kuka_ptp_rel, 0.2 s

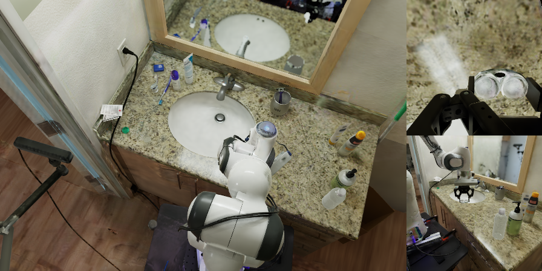R joints -8 -18 -3 -163 1 145 -63, 347 -66 67, 0 1 -100, -78 63 1, 62. Camera -188 40 1371, 44 8 -89, 18 -98 0

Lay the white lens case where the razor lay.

PTP_REL {A1 -4.66, A2 1.83, A3 -4.15, A4 1.01, A5 -1.91, A6 0.93, A7 -1.60}
GRIP(21.4)
